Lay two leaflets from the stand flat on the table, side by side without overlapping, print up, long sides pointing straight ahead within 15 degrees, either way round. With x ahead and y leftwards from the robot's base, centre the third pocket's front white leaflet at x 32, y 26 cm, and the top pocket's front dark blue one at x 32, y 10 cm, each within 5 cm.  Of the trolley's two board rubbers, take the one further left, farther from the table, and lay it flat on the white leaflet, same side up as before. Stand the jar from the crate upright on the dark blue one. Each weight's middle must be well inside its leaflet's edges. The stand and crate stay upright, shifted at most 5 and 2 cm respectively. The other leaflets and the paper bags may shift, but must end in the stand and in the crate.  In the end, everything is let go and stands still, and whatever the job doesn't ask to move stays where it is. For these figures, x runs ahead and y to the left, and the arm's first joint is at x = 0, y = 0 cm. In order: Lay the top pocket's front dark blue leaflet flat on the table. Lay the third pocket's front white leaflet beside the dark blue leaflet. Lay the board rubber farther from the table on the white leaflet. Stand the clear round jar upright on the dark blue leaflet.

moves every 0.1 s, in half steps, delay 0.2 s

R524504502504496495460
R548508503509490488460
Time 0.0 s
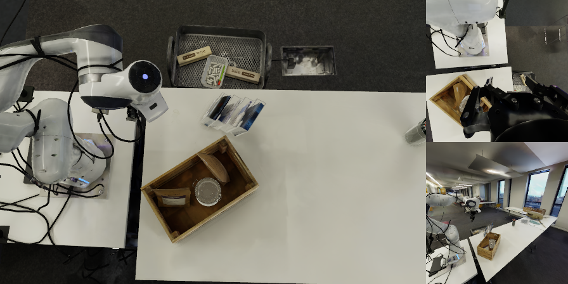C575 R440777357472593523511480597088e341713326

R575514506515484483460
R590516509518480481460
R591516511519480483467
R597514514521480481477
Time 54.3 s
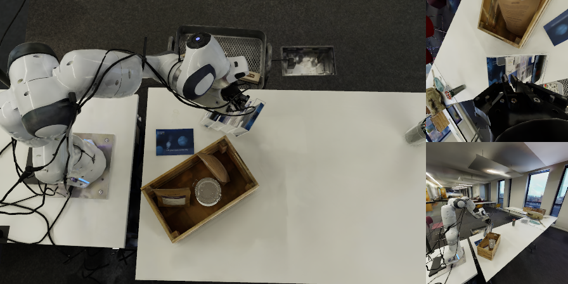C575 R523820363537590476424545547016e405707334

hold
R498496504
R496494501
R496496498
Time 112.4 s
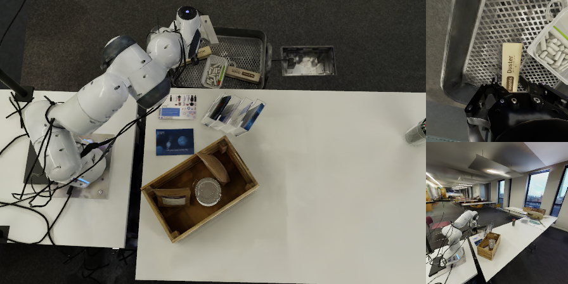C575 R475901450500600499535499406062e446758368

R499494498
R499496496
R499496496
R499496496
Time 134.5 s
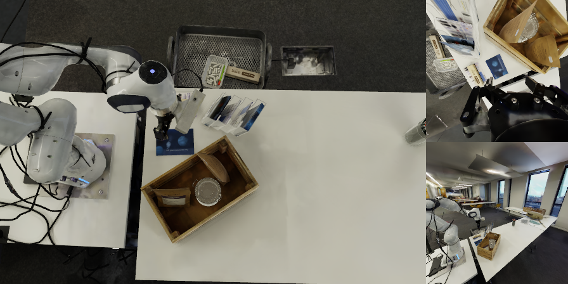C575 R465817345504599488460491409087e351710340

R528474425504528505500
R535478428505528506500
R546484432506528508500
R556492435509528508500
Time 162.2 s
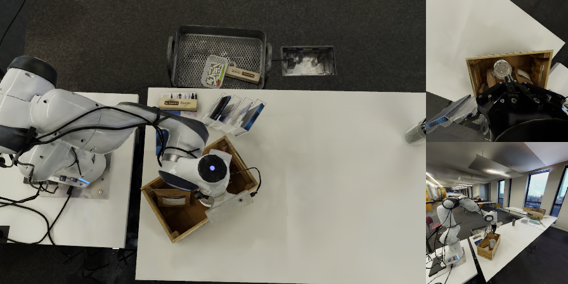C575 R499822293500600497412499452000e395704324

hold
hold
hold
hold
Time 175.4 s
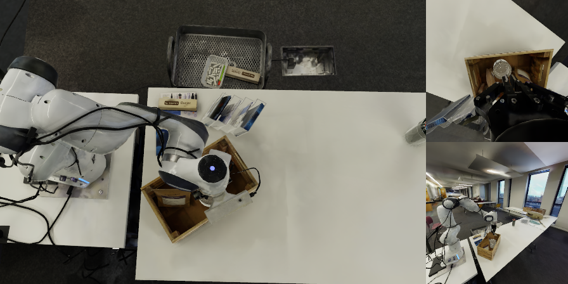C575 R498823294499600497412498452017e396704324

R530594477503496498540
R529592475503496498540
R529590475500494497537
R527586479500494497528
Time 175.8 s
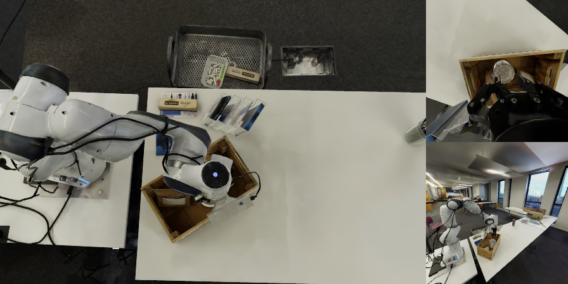C575 R500836293499600499412498452059e404706320

R524582482500496497519
R523560485500496497510
R521556484
R522550486
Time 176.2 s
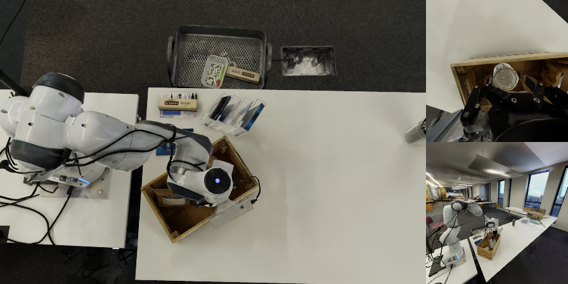C575 R500845292498600500413498451087e410709316

R520550487
R520540487
R519538488
R519536488
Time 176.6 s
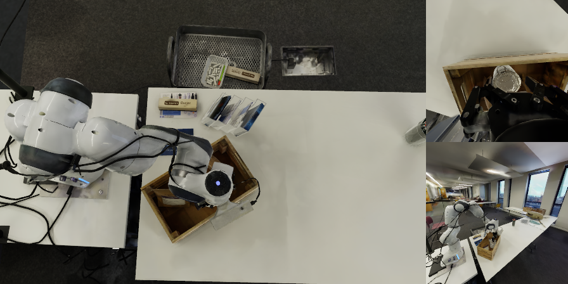C575 R501850291498600500413498450088e414711314

R519534488
R519536488
R519536488
R519536488
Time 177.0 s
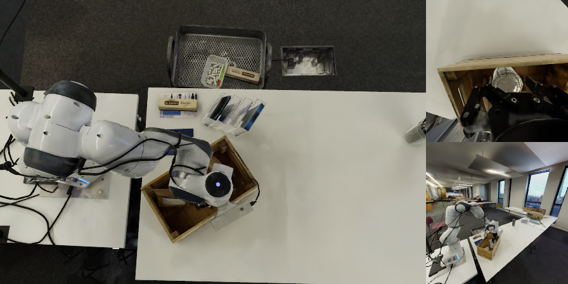C575 R501854291498600500413498450088e416712313

R520530490
R520524490
R520520490
R518518491
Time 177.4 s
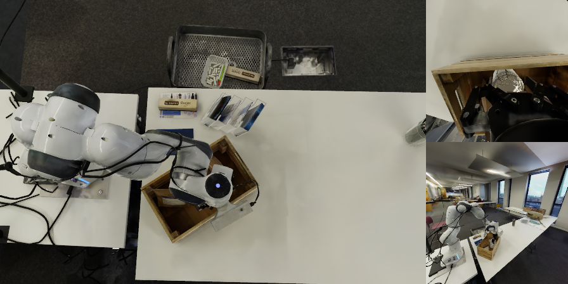C575 R501856291498600500414499450088e418713312

R518516491
R515516493
R510512497
R507506500
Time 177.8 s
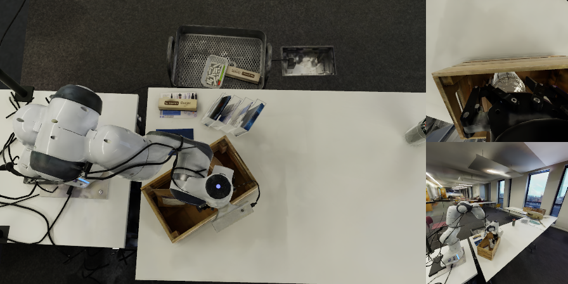C575 R502857290499600500414499450088e419713311

hold
hold
R497496500
R497496500
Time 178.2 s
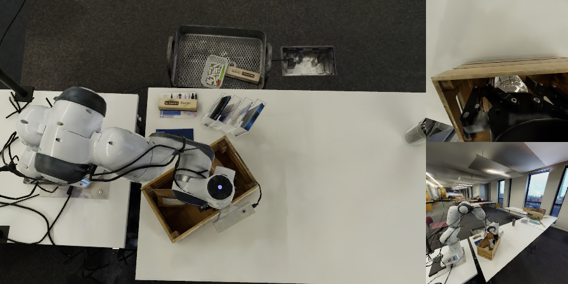C575 R503859290500600500413499450088e421715311

R496496501
R496496501
R496496501
R496496501
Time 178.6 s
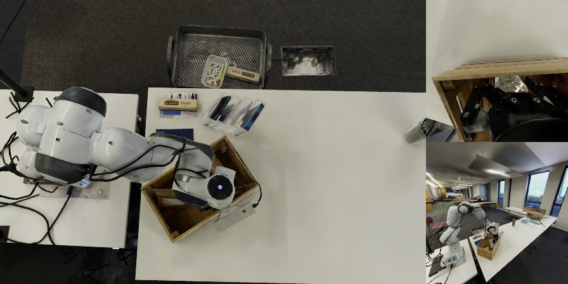C575 R504859290500600500413499450088e421715311

R496496501
R496496501
R496496501
R496496501
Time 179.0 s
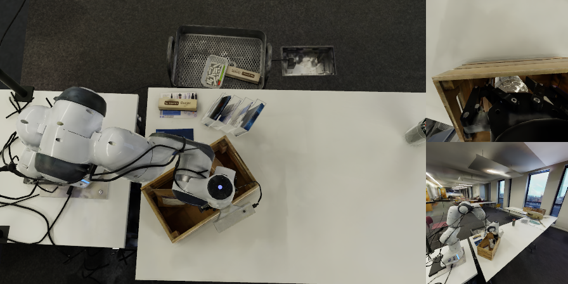C575 R504859290500600500413499450088e421715311

R496496501
R496498501
R496498501
R496500501
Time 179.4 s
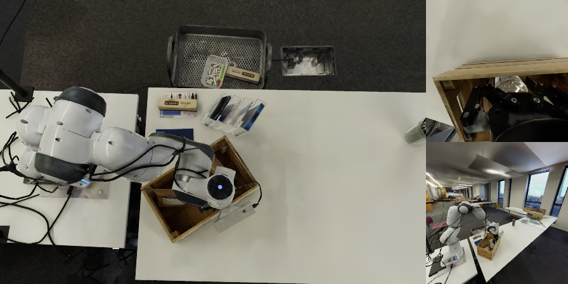C575 R504859290500600499413500450088e421715311

hold
hold
hold
hold
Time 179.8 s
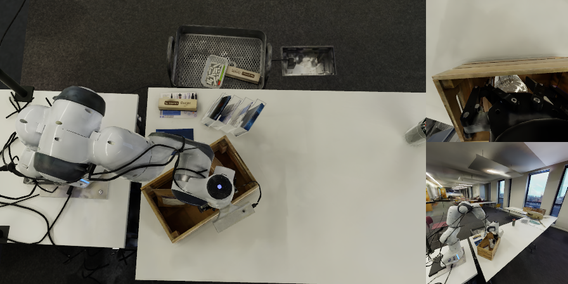C575 R503859290500600499413499450088e420714311

hold
hold
hold
hold
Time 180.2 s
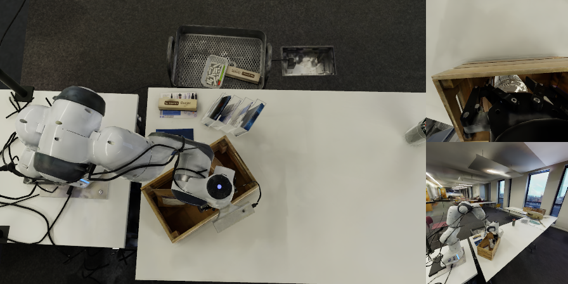C575 R503859290500600499413499450088e420714311

hold
hold
hold
hold
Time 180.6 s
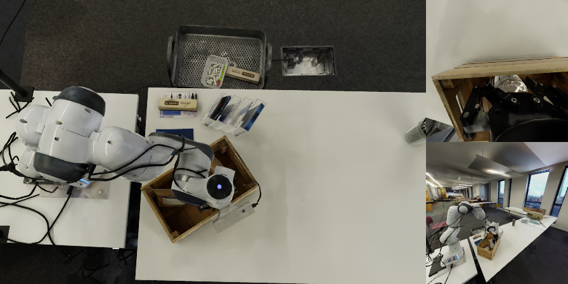C575 R503859290500600499413499450088e420714311

hold
hold
hold
hold
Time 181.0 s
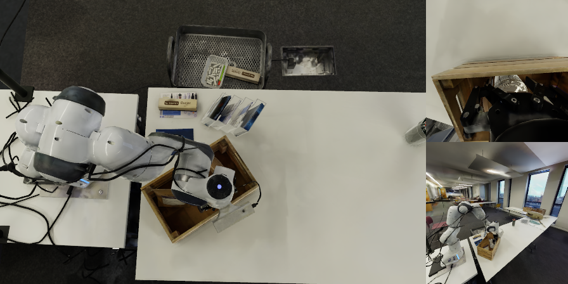C575 R503859290500600499413499450088e420714311

hold
hold
hold
hold
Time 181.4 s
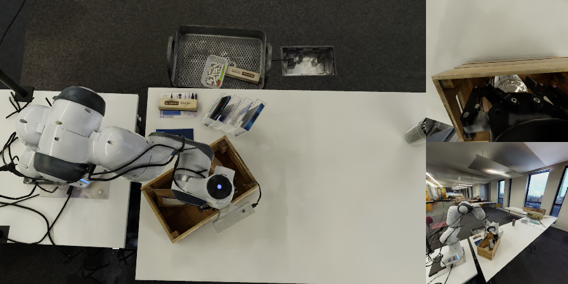C575 R503859290500600499413499450088e420714311

hold
hold
hold
hold
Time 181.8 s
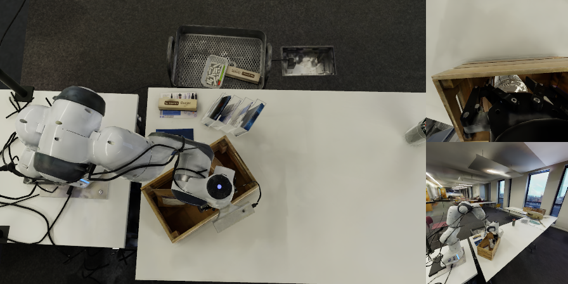C575 R503859290500600499413499450088e420714311

hold
hold
hold
hold
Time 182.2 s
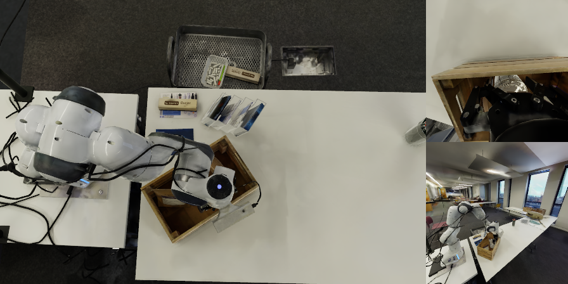C575 R503859290500600499413499450088e420714311

hold
hold
hold
hold
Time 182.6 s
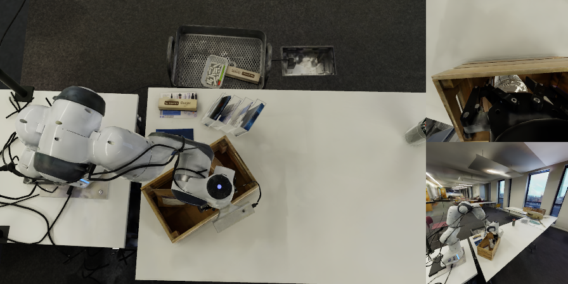C575 R503859290500600499413499450088e420714311

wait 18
R498510501
R496522501
R496522501
R494528502
R496532501
R496532501
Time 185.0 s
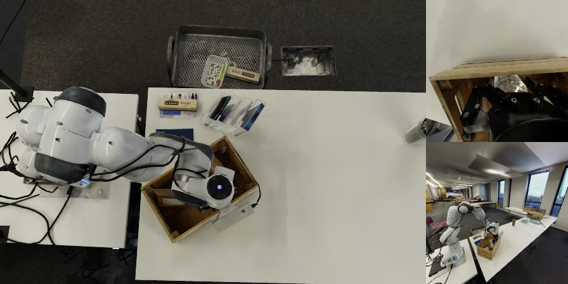C575 R502860290499600500413499450088e421715311

R500526500
R499524506
R497522510
R499518508
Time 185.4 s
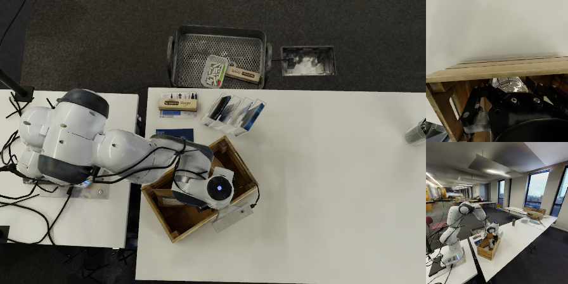C575 R501862290498600500414498450088e422716310

R497516512
R497514515
R498512514
R500510513
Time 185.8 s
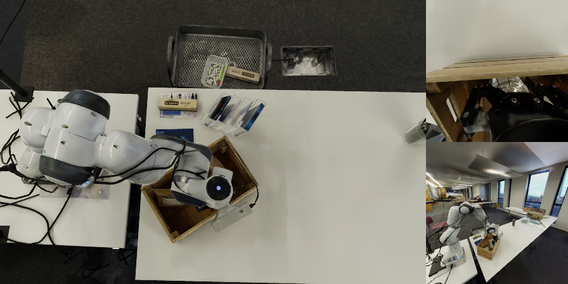C575 R501864291498600500414498449088e423716310

R501508512
R502508509
R500506507
R499506506
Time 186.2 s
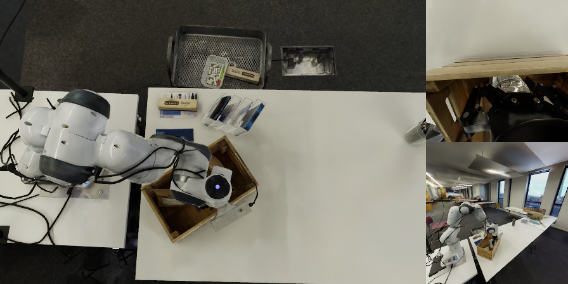C575 R501864292498600500414499450088e423716310

R500502500
hold
hold
hold
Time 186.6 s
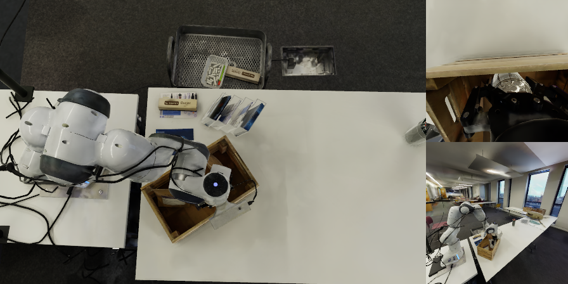C575 R500865293500600500413499450088e423716310

hold
hold
hold
hold
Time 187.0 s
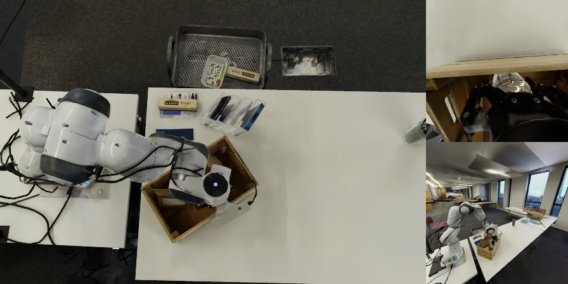C575 R500865292500600499413499450088e423716310

hold
hold
hold
hold
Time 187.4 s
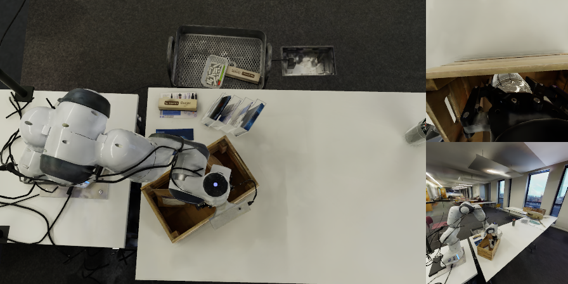C575 R500865292500600499413499450088e423716310

hold
hold
hold
hold
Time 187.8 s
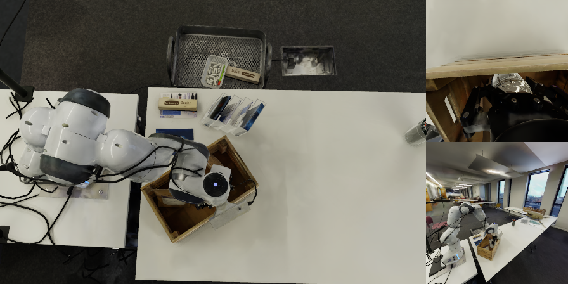C575 R500865292500600499413499450088e423716310

hold
hold
hold
hold
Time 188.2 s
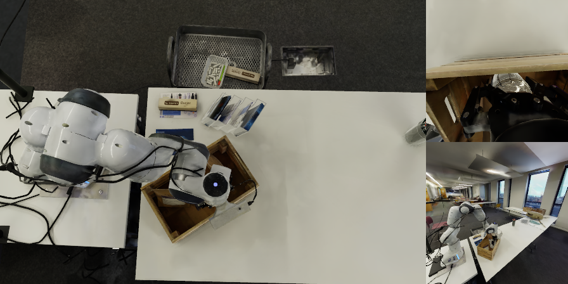C575 R500865292500600499413499450088e423716310

hold
hold
hold
hold
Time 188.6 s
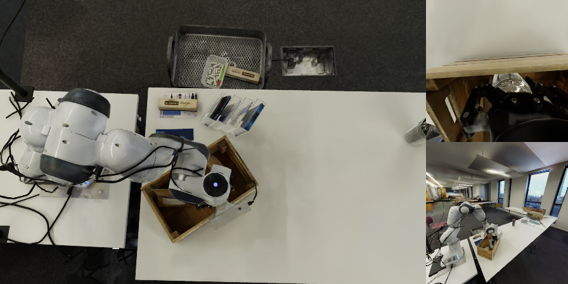C575 R501865292500600499413500450088e423716310

hold
hold
hold
hold
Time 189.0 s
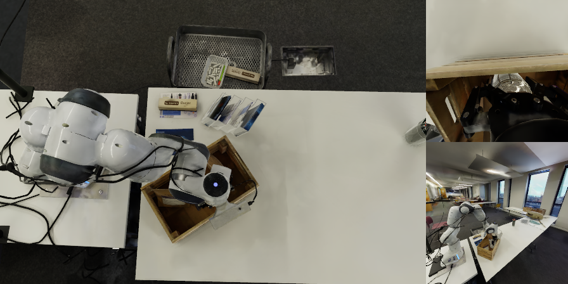C575 R501865292500600499413500450088e423716310

hold
hold
hold
hold
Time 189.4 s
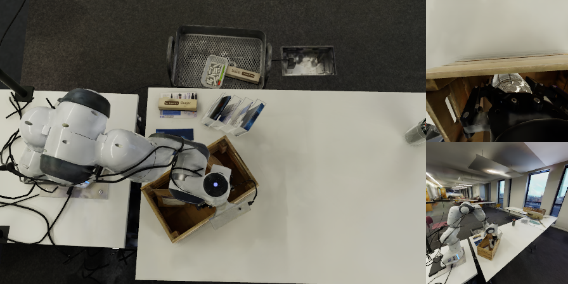C575 R501865292500600499413500450088e423716310

hold
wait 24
R500500500500500500460
R500500500500500500460
R500500500500500500460
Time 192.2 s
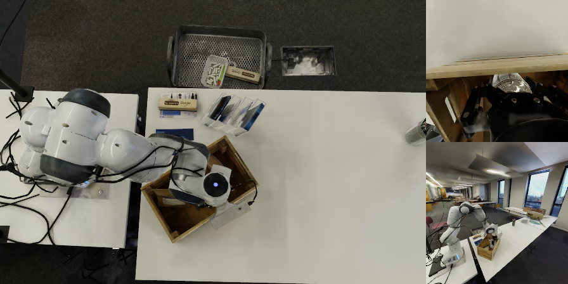C575 R501865292500600499413499450086e423716310

R500502500500500500460
R501502502500500500460
R501502502500500500460
R501502502
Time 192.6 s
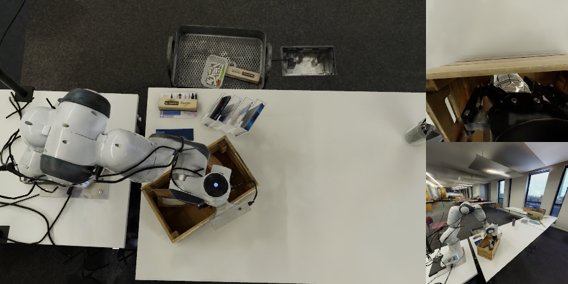C575 R501865292499600499413499450082e423716310

R501502502
R501502502
R501502502
R501502502
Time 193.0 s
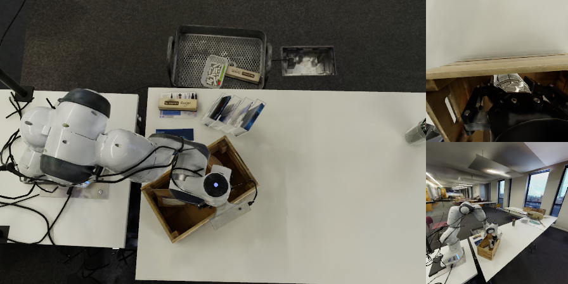C575 R501865292499600499413499450082e423716310

R501502502
R501494502
R501486502
R500480500
